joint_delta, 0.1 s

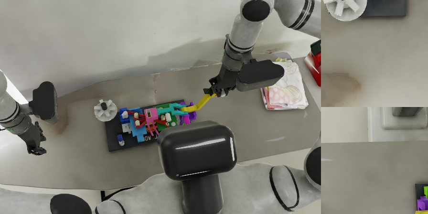R joints 78 58 -123 -91 106 101 -118, 305 -168 204, 0 0 -100, -2 100 0, 14. L joints -53 -29 146 97 67 70 -114, 278 363 132, 0 0 -100, -100 -2 0, 32. Camera -61 85 870, 47 -9 -88, -20 -98 0

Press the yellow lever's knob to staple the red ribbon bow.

R470489501485492487485486 L500500500500500500500499
